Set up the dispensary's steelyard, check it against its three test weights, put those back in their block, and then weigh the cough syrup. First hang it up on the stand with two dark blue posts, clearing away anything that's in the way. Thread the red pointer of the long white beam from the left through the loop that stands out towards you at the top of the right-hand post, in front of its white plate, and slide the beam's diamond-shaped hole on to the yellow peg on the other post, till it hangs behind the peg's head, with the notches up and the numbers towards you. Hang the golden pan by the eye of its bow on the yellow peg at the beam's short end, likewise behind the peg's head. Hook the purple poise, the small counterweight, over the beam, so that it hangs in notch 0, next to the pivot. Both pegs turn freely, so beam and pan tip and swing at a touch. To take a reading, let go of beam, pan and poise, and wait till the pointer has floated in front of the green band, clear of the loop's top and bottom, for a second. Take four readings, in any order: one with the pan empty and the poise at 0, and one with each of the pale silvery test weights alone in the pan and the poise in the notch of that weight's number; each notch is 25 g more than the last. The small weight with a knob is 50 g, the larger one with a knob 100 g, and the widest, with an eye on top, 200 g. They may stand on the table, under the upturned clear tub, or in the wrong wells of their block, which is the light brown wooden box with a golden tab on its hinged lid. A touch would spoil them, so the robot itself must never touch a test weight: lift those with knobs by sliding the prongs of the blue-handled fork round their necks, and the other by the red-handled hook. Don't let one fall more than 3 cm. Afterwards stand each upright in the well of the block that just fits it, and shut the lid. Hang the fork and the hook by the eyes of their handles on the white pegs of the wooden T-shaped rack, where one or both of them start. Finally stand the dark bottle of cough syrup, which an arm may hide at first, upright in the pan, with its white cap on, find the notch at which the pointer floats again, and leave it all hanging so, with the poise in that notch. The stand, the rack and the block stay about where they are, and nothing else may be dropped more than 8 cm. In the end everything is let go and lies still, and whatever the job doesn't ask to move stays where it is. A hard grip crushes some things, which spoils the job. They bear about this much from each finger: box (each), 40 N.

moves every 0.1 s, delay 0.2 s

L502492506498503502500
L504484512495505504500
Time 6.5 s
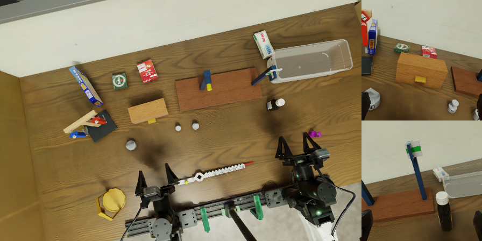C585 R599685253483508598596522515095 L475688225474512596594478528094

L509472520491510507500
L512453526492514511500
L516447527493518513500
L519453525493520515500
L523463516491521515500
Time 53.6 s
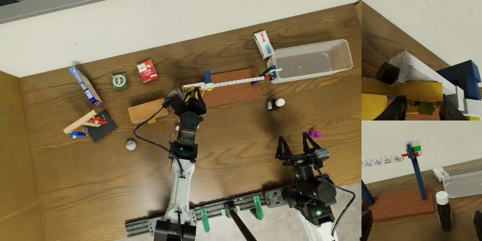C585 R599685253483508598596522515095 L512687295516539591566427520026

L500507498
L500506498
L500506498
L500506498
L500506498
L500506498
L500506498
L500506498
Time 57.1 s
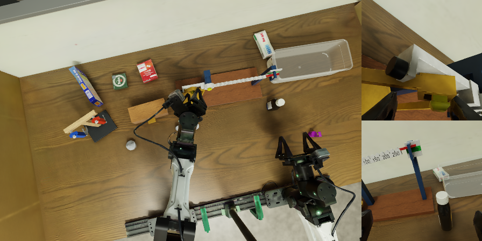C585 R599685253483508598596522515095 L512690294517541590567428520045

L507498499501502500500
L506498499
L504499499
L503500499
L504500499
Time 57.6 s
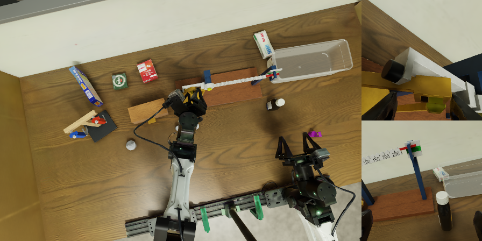C585 R599685253483508598596522515095 L513690294517540590567428519045

L503500499
L503500499
L502501499
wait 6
L497498494
L494496489
L493491483
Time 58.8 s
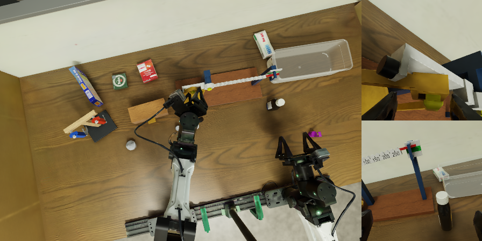C585 R599685253483508598596522515095 L513691294518541590567428519045

L493484481
L491481475501498500500
L488482469501498501500
L480495470501498506500
L474507473501497512500
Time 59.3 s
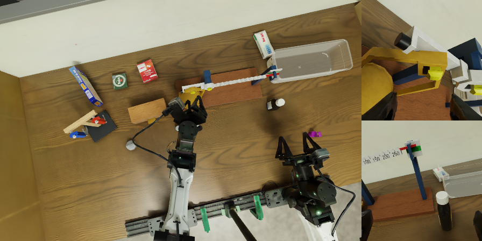C585 R599685253483508598596522515095 L512688284519541589568429519045

L475513482500497512500
L472517485500496514491
L469516486502496516491
L467517486502495517495
L466520485501495518494
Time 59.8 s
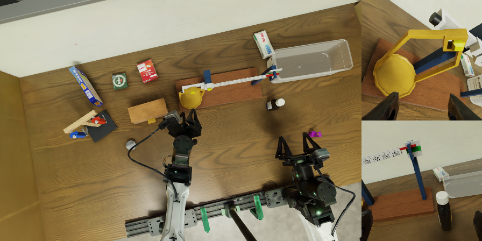C585 R599685253483508598596522515095 L506694275514543589577438518037

L465521484501495519494
L466521485500495518500
L465523484500495519495
L465525484500495520495
L467529484497494519500
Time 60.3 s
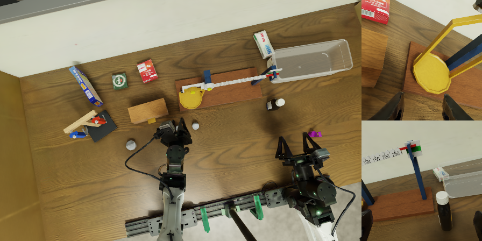C585 R599685253483508598596522515095 L496702268502541591587455518030

L466536482495494519494
L464535481496494520494
L466534481495494519500
L467536479494495519494
L467533480496495519494
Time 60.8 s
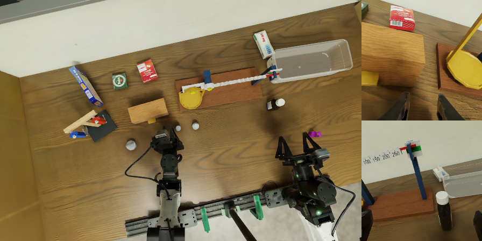C585 R599685253483508598596522515095 L485712261489539592594475521023

L468533481495495518500
L473533489493496514500
L477527499494496511500
L480521505496497508500
L482514509498497506500
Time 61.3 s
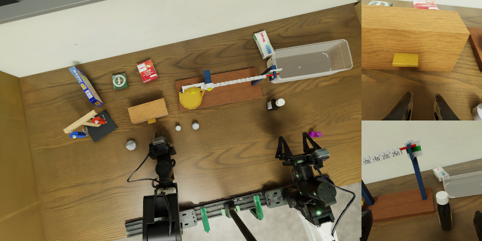C585 R599685253483508598596522515095 L476723256480538590597494524018

L484507513500497504500
L488504514501497503500
L489503515501498502500
L489503514
L489503514
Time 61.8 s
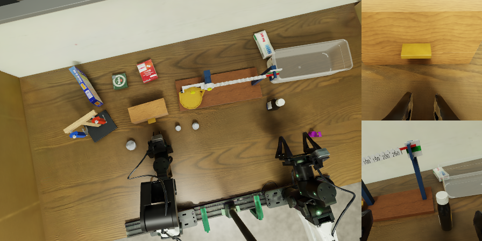C585 R599685253483508598596522515095 L473727259477538590597500525018

L490505512
L491506509
L492505506
L493504505
L492504505
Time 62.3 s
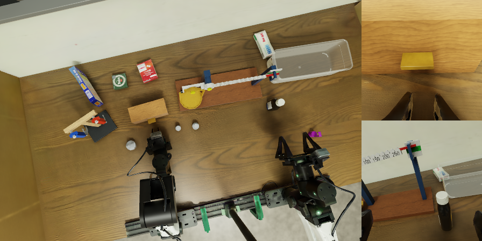C585 R599685253483508598596522515095 L472727261477537590597501525018

L492504505
L493503505
L495503504
L497502502
L497501501
hold
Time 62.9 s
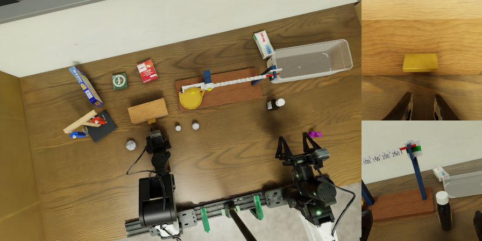C585 R599685253483508598596522515095 L471728262476537589597501526018

hold
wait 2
L499500505
L497500510
L498499509
L498499508
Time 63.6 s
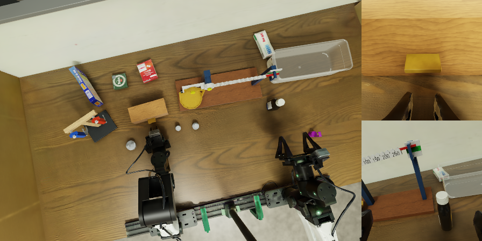C585 R599685253483508598596522515095 L470728264475538589596501527018

L498500507
L497500508
L498500506
L499500506501500499500
L499501507
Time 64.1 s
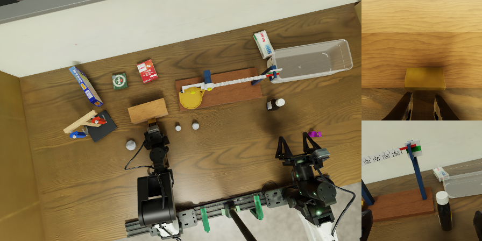C585 R599685253483508598596522515095 L468728267474537589596501527018

L498500508
L499500506
L500498505
L501498503
L501498503
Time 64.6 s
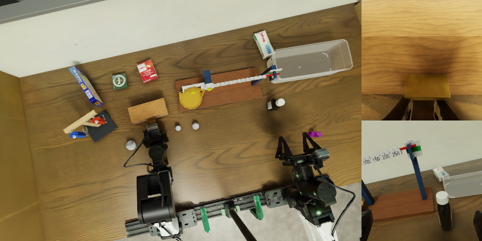C585 R599685253483508598596522515095 L468728269474538589596501528018

L501498503
L501497503
L501497502
L501498501
L501498501
L501498501
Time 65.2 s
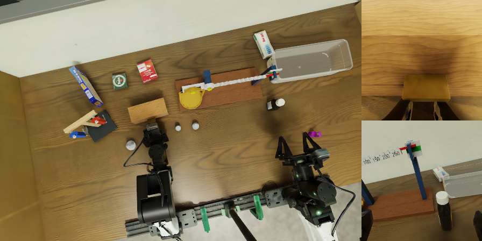C585 R599685253483508598596522515095 L468728270475538589596500527018

L500498501
L500498501
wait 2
L500487502
L499476503
L498465506
L497457510505500501500
L496459514505500501500
L495463515504500501500
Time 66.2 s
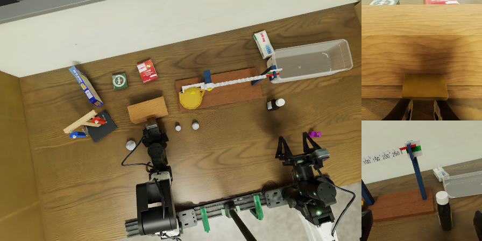C585 R599685253483508598596522515095 L468723270475541588596500527018

L494465518504500501500
L494466520504500501500
L493471522504500501500
L493475523503500501500
L495482516
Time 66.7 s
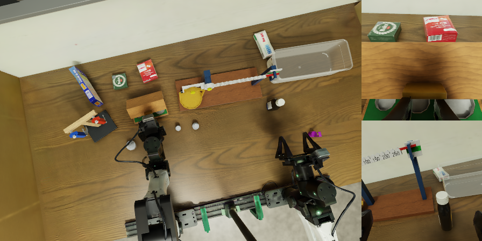C585 R599685253483508598596522515095 L466713278475539589596500527018

L495488514
L496495512
L495498513
L496504510
L497509507
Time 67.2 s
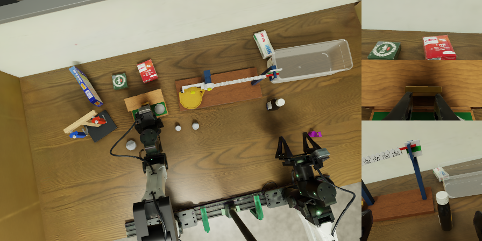C585 R599685253483508598596522515095 L464707285475535590596499527018

L497509506
L497507507
L497507507
L497507507
L498508503
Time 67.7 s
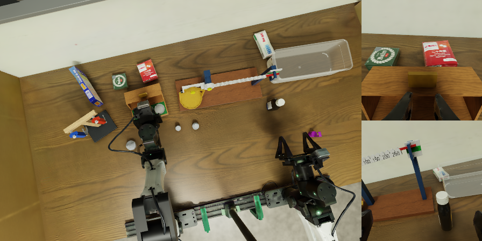C585 R599685253483508598596522515095 L463707289475535590596499527017

L498508501
L499508499
L499508499
L499508499
L499508499
L499506499
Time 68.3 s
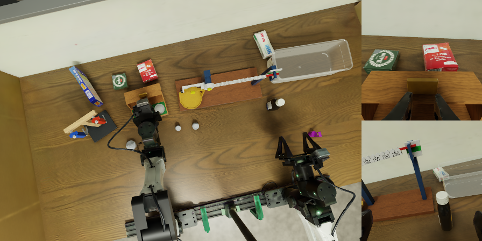C585 R599685253483508598596522515095 L462707290475536590596499527017

L499503499
hold
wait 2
R504490508499500499500 L504496493
R508480516 L508492486
R512471522497499497500 L510488476
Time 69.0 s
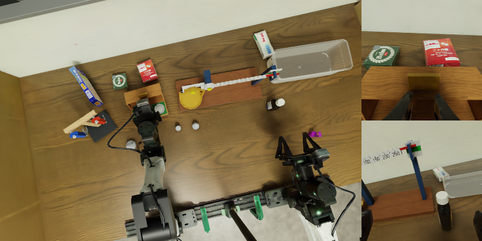C585 R599684254483508598596522514095 L462709290475538589596499527017

R512464523498496496500 L512483467
R505470515500494497500 L510483473
R506475510500493496500 L509487477
R512478508500493495500 L510494478
R521478506498494494500 L509497481
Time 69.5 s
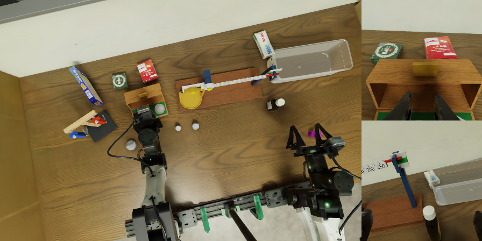C585 R606676262486515598597521511095 L464705283475537589596499527017

R521481502498492494500 L508496487
R521483498498491493500 L506496490
R521485495498490492500 L506498491
R523487493498489491500 L505497491
R525488492499489491500 L505497491
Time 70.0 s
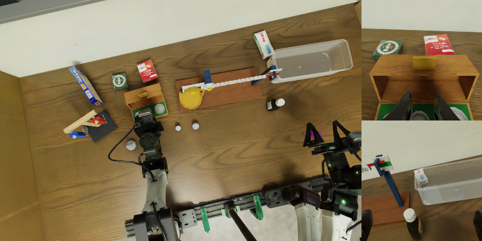C585 R620673263488524596598517508095 L465705280475538589596500527017

R527491490499488490500 L504497494
R529493489499488489500 L502498496
R518490493502489489500 L501500498
R518493493504489487500
R523499490502491488500
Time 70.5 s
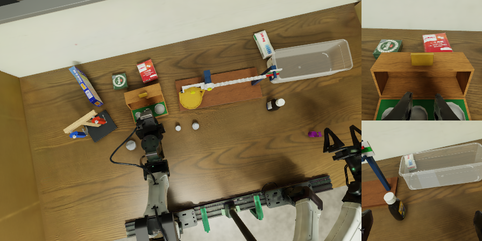C585 R634675259484535592598516511095 L466704278475538589596500527017

R521498492502493489500
R521504492503492487493
R522510490502493487493
R522510491502494488500
R516517491503494489488
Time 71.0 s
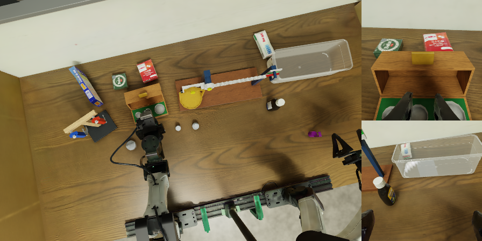C585 R643681254481541589598512516089 L466704278475538589596500527017

R511522490503494490488
R509530488502495492494
R503527490502496495500
R499531490502497496489
R498534490502497497489
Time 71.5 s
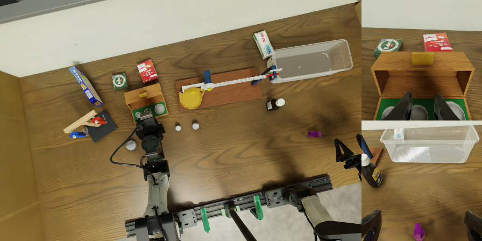C585 R649691250481544588598504520077 L466704278475538589596500527017

R497541488501498499495
R496532490
R496531490501498499490
R497534489501498499490
R496541487501499500495
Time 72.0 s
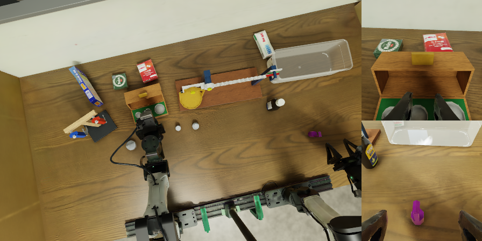C585 R650705246481545587598500521061 L466704278475538589596500527017

R495532490
R494528494501499499491
R495526497502499499491
R493528497
R492525496500500503500
